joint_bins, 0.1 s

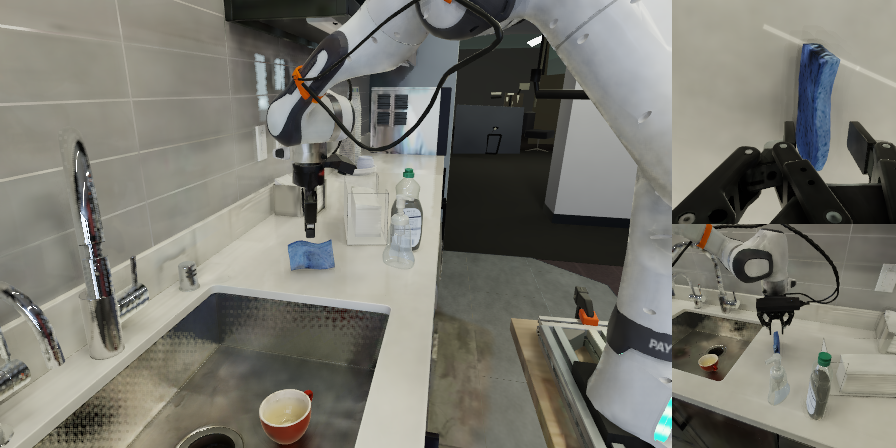R joints -16 38 -20 -93 17 129 -64, 579 -374 103, 0 0 -100, -36 93 0, 44. Camera 287 548 427, 23 -93 -30, -97 -24 0

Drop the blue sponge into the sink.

128 131 128 129 128 130 129 129
